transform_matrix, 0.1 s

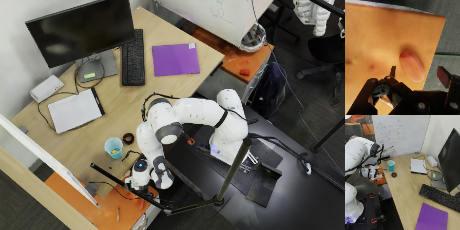R 172 482 -177, -11 19 -97, -98 -17 8, 78. Camera -263 709 1733, 31 -34 -89, -75 -66 0
matrix: 0.152 -0.982 -0.110 0.172 -0.966 -0.171 0.195 0.482 -0.210 0.077 -0.975 -0.177; gripper: 0.078

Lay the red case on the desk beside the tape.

matrix: 0.192 -0.976 -0.098 0.171 -0.954 -0.209 0.215 0.492 -0.231 0.052 -0.972 -0.196
